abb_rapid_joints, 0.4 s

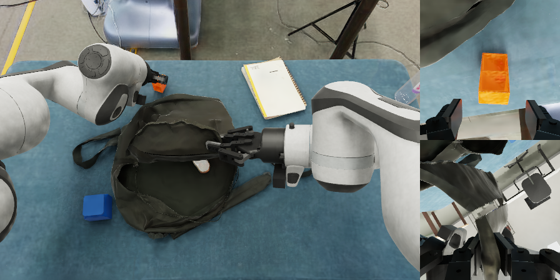R joints -3 2 5 -144 90 110 24, 463 -20 240, 15 95 -29, -81 28 52, 11. L joints 22 43 -27 -105 39 172 122, 746 168 96, 50 -16 -85, 30 95 -1, 56. Camera 210 -9 852, 39 0 -92, 0 -100 0
T_ROB_R: MoveAbsJ [-2.9,1.6,5.3,-143.8,89.5,110.0,24.4], vmax, fine, tool0;
T_ROB_R: g_MoveTo 11.5;
T_ROB_L: MoveAbsJ [22.5,42.7,-26.8,-104.9,38.6,171.9,122.1], vmax, fine, tool0;
T_ROB_L: g_MoveTo 55.7;

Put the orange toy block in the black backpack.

T_ROB_R: g_MoveTo 0.0;
T_ROB_L: MoveAbsJ [20.2,48.6,-24.9,-99.6,40.3,173.4,123.3], vmax, fine, tool0;
